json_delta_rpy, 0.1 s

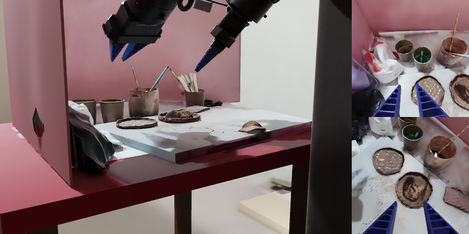R 338 31 156, 55 40 -73, 68 -72 12, 41. L 383 227 182, 82 -4 -58, -5 -100 0, 26. Camera -396 696 215, 76 -62 -18, -63 -78 0

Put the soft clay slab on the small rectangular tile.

{"right": {"position": {"x": -21.2, "y": -5.9, "z": -11.9}, "rotation": {"roll": -2.4, "pitch": 1.9, "yaw": 7.1}, "grip": 0.48}, "left": {"grip": 0.26}}
